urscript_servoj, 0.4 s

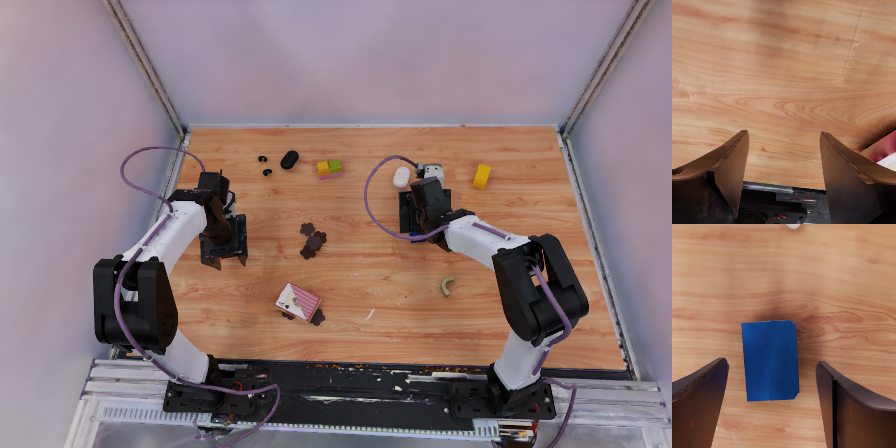R joints 23 102 59 -4 13 15, 411 -165 59, 70 5 -71, 6 -100 -1, 68. L joints -3 94 67 -53 -3 -13, 287 288 83, 15 3 -99, 17 -99 -1, 52. Camera -144 -19 973, 51 6 -86, 2 -100 -5
servoj([0.4010, 1.7768, 1.0266, -0.0686, 0.2265, 0.2583]) # right
rq_move(66) # right
servoj([-0.0568, 1.6431, 1.1643, -0.9311, -0.0477, -0.2183]) # left
rq_move(109) # left

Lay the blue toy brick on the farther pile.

servoj([0.3931, 1.8253, 0.9749, 0.0466, 0.1933, 0.2174]) # right
